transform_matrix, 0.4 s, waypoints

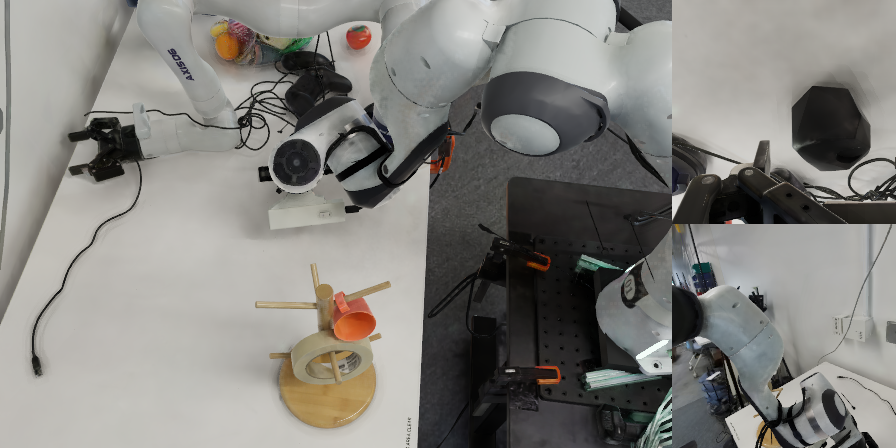R 612 -262 59, 13 -56 -82, 97 25 -2, 87. Camera 441 471 1066, 7 -52 -85, -99 -13 0
matrix: -0.220 0.967 0.127 0.612 0.792 0.253 -0.556 -0.262 -0.570 -0.022 -0.821 0.059; gripper: 0.087

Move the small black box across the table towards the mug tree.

matrix: -0.221 0.965 0.143 0.623 0.802 0.263 -0.537 -0.284 -0.556 -0.004 -0.831 0.023
